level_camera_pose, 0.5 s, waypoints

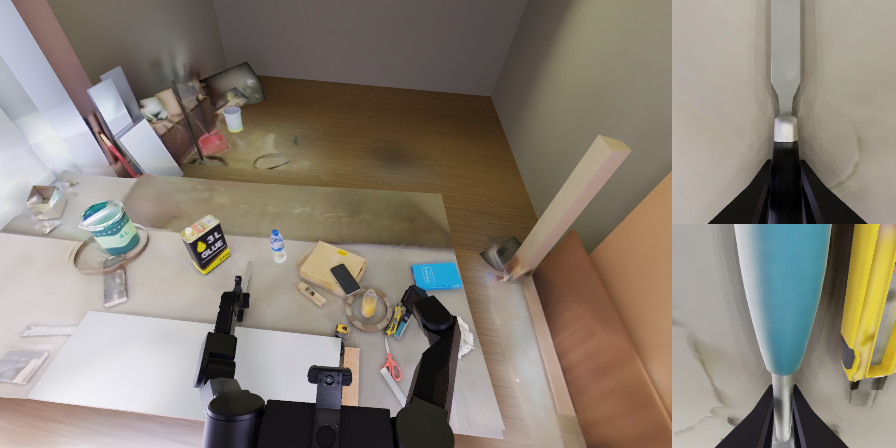R 366 1267 696, 11 98 16, -84 0 54, 12. L -402 1268 715, -2 91 41, 100 0 5, 21. Camera 1281, 1 72 69, 100 -2 0
R592817424511598516416500554012 L400817429498591541600500505021

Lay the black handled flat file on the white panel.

R597803424511598517416500554000 L398804431499591542600499505000
